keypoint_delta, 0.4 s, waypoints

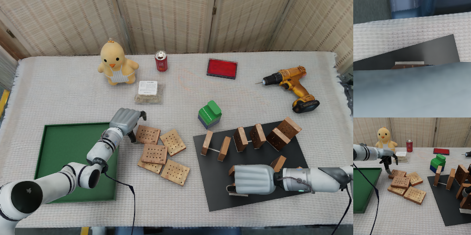R 192 795 116, -3 97 -26, -100 -1 10, 65, tips -21 85 135, -30 139 150, -37 81 95, -41 87 70, -53 92 57. L -153 844 329, 42 91 -7, 20 -1 98, 84, tips 0 75 139, 12 149 148, 23 82 97, 37 84 82, 59 86 88. Camera 902, -2 91 41, 100 2 0

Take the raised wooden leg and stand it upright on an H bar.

R504509497457500504546501495t500500500i500500500 L501505503499502501493500491t500500500i500500500
